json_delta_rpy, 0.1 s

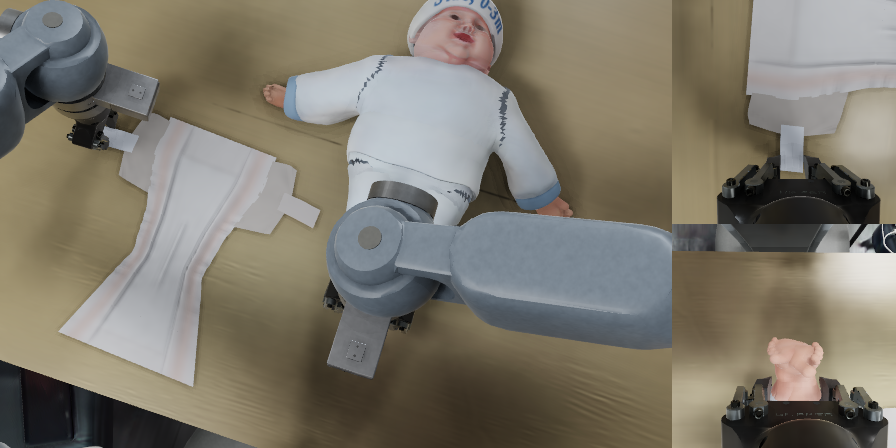R 275 27 130, -6 0 -100, 0 100 0, 52. L 414 428 13, -1 11 -99, -100 -3 0, 25. Camera 175 31 1090, 20 6 -98, 30 -95 0

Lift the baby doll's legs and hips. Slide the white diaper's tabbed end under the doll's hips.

{"right": {"grip": 0.11}, "left": {"position": {"x": -0.3, "y": -1.0, "z": -0.7}, "grip": 0.12}}
